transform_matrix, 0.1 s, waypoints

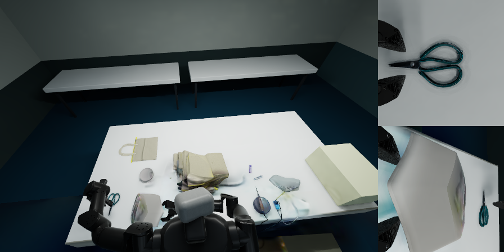R 241 253 18, 4 79 -61, 100 -5 0, 87. L 319 675 62, -5 1 -100, -7 -100 -1, 42. Camera -70 12 1349, 68 -4 -73, -9 -100 -3
right matrix: 0.029 0.999 0.039 0.241 0.607 -0.048 0.794 0.253 0.794 0.001 -0.607 0.018; gripper: 0.087
left matrix: 0.997 -0.067 -0.046 0.319 -0.067 -0.998 0.008 0.675 -0.046 -0.005 -0.999 0.062; gripper: 0.042

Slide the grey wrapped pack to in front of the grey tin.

right matrix: 0.023 0.999 0.036 0.246 0.605 -0.043 0.795 0.261 0.796 0.004 -0.605 0.018
left matrix: 0.997 -0.066 -0.048 0.320 -0.066 -0.998 0.005 0.675 -0.048 -0.002 -0.999 0.061
